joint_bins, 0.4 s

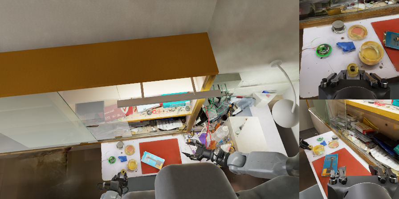R joints 48 18 -142 116 56 23 1, 335 -157 160, 41 71 -58, 87 -50 1, 60. L joints 107 -69 -25 -116 -13 30 -5, 245 214 13, 61 -11 -79, -17 -99 0, 27. Camera 33 42 1423, 44 -1 -90, -6 -100 -2

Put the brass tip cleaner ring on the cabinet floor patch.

128 128 128 128 128 128 128 172 135 129 124 114 126 136 127 58
